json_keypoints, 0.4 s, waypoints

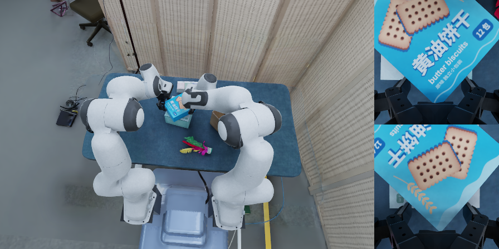R 529 -17 133, 6 26 -96, 97 -24 -1, 75. L 545 142 129, -7 -26 -96, -98 22 1, 75. Camera -180 -25 1255, 46 2 -89, 6 -100 0
{"right": {"points": [522.0, -48.7, 248.0, 482.7, -5.8, 132.8, 575.0, -28.2, 132.2]}, "left": {"points": [552.5, 173.9, 244.4, 498.0, 152.6, 129.2, 591.2, 132.0, 128.5]}}

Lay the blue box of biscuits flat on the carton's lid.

{"right": {"points": [522.1, -47.6, 244.6, 483.9, -4.3, 129.2, 576.4, -26.5, 129.4]}, "left": {"points": [556.4, 169.5, 243.3, 502.6, 147.9, 127.9, 595.6, 126.7, 128.0]}}
